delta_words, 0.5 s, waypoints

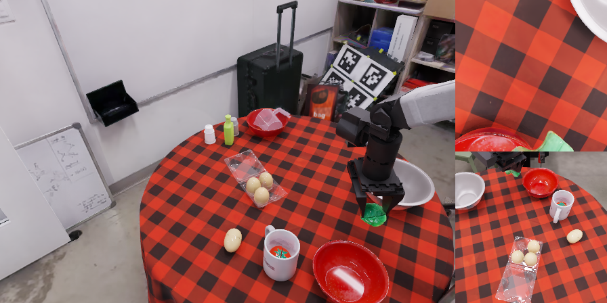R 304 547 440, 10 99 7, 99 -9 -9, 43. Camera 699, -3 63 78, 100 5 0

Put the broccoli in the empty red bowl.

R left 48 down 49 near 68 ccw 21 close 5
